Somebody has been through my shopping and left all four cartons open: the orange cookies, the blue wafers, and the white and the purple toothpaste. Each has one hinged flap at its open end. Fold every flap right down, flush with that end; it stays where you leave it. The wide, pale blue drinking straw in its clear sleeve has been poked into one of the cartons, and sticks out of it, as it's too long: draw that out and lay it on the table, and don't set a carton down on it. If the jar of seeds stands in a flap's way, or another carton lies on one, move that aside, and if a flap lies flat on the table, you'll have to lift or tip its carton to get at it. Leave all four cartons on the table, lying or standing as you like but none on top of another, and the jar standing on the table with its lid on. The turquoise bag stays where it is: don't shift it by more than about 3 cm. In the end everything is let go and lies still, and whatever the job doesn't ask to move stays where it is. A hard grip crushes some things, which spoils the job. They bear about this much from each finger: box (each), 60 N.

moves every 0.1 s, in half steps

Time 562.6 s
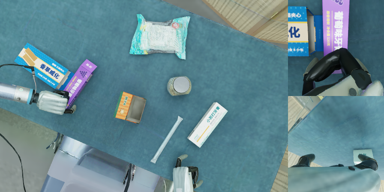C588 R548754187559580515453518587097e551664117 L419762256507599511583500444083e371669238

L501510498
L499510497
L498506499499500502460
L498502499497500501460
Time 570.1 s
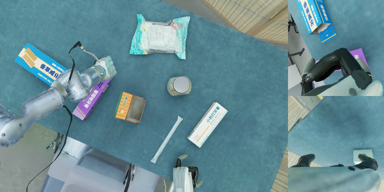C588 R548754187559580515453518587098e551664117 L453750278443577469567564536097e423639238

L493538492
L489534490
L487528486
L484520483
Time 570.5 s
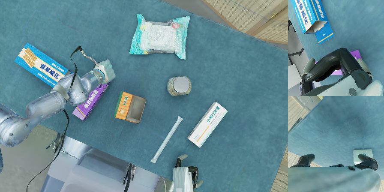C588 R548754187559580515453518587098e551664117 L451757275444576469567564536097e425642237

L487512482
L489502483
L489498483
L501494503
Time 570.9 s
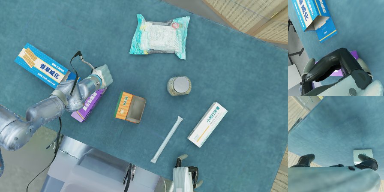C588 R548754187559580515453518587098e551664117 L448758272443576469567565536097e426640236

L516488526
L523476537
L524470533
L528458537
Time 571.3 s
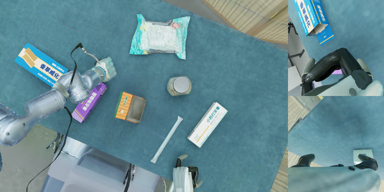C588 R548754187559580515453518587098e551664117 L452753278442576471568565536097e424642238

L529450540
L517470520
L504492502
L498504495
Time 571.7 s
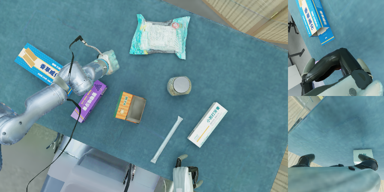C588 R548754187559580515453518587098e551664117 L456747283443577470567564536097e423643238

hold
hold
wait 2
L471500507503494495500
L442502517506488489500
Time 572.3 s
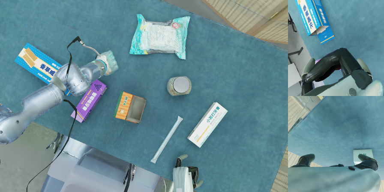C588 R548754187559580515453518587098e551664117 L453748283447578468568562539097e421640239

L421498531508488489500
L454496523506492492500
L456496520506492492500
L444498520507490490500
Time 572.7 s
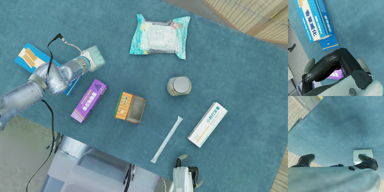C588 R548754187559580515453518587098e551664117 L442747287455583468569556546097e413634241

L423498527507488490500
L452498518505492494500
L455496517506492492500
L447496520508490489500
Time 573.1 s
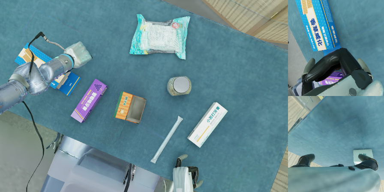C588 R548754187559580515453518587098e551664117 L430747291462587468569549553097e409630242

L425496526508486489500
L453498516504492493500
L454498514504492493500
L446498517507490488500
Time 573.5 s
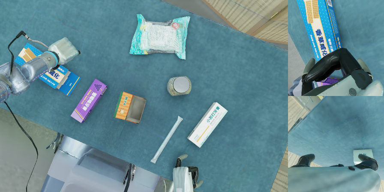C588 R548754187559580515453518587098e551664117 L420747294471590469568543560097e403629243

L423500523508484489500
L451500515504490493500
L456500515504492493500
L447500520507490488500
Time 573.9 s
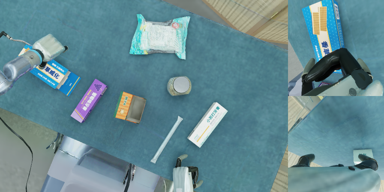C588 R548754187559580515453518587098e551664117 L408747297479593470566536566098e395630244

L424502524508486489500
L454500514505492494500
L457502513505492491500
L445504519507490488500
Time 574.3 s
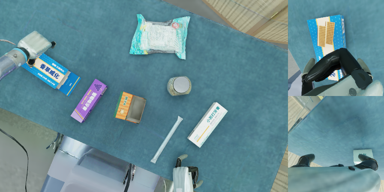C588 R548754187559580515453518587098e551664117 L397748301488595473563529572098e385633245

L426508520507486490500
L455506513504492493500
L468506510504494493500
L469508511504496493500
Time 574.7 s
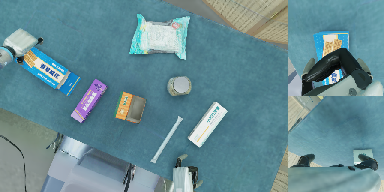C588 R548754187559580515453518587098e551664117 L387749304495597475559523577098e377637244

L469510508503494495500
L476508508504496497500
L483506507502496496500
L484502505
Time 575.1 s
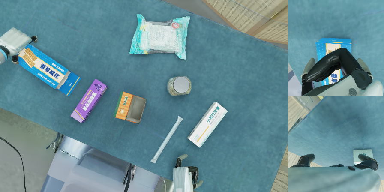C588 R548754187559580515453518587098e551664117 L382751305498597477557520580098e374640243

L486502504502498496500
L489504503
L487504502502498496500
L489504503
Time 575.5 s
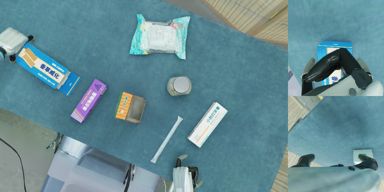C588 R548754187559580515453518587098e551664117 L379751306501597478556518581098e372642243

L492502503
hold
hold
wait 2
L501506498
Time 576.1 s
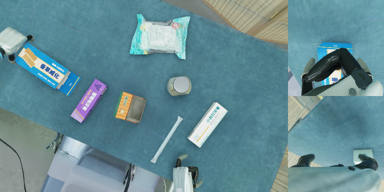C588 R548754187559580515453518587098e551664117 L379751306501598478556518581098e371643243

L499512497
L499514497
L500512500
L502512501
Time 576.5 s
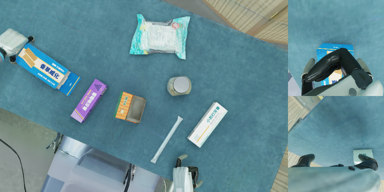C588 R548754187559580515453518587098e551664117 L379754306501597478556518581098e371645243

L502510501
L500512500
L498512499
L499508497
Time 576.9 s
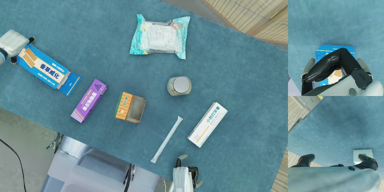C588 R548754187559580515453518587098e551664117 L378757305501597478556518581098e371647243

L499504497
L498502495
L496502491503498499500
L496502491504498497500
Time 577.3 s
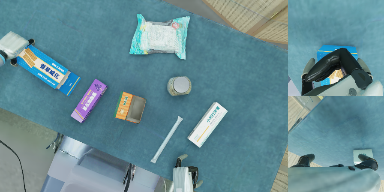C588 R548754187559580515453518587098e551664117 L378758304501598479556517581098e370648242

L497502496507498495500
L497504496510500494500
L500510496510498489500
L500512496513498489500
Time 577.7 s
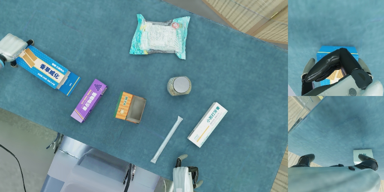C588 R548754187559580515453518587098e551664117 L377759303506599486556508582098e367651241

L499512497512500490500
L499512497512500490500
L499508497507500495460
L501504498501498498460
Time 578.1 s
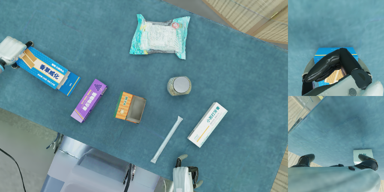C588 R548754187559580515453518587098e551664117 L377760303511599492557500582093e364657239

L500502500500500500460
L500502500500500500460
L500500500500500500460
hold
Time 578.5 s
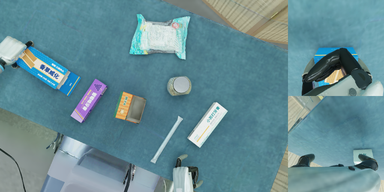C588 R548754187559580515453518587098e551664117 L377760303511599493557500582093e364656239

hold
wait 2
L504474505510502512490
L507446508517504524490
L510430512521504525490
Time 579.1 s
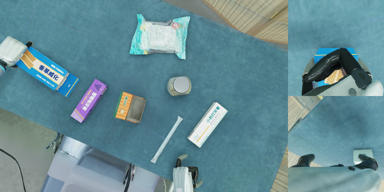C588 R548754187559580515453518587098e551664117 L377755303497600499559502581093e365650240

L505428512524504524490
L503432508524504524490
L503436508523504525490
L503440508525504525490
